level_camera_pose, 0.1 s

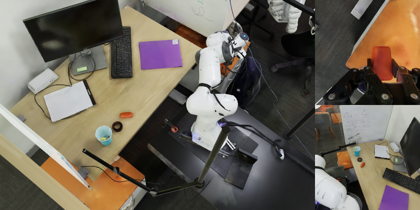R 518 1892 1358, -16 98 11, 1 -11 99, 41. Camera 1733, 0 89 46, 100 0 0
R630973589484598511501489599041

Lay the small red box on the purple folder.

R628970586482598508498491600002
